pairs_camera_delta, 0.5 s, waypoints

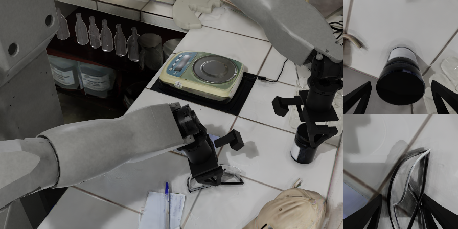R 104 149 1055, 40 61 68, 16 68 -71, 55. L 344 40 1047, 0 71 70, -4 -70 71, 84. Base. Head 0 59. Camera 859, 0 -71 -70

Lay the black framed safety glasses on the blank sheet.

R: position x=+1 y=-1 z=-1 rotation rx=-0.1 ry=+0.1 rz=-0.1 grip=-17 | L: position x=-1 y=+0 z=+3 rotation rx=+0.2 ry=+0.0 rz=+0.1 grip=+2 | base forward=+0 left=+0 turn_left=+0.0
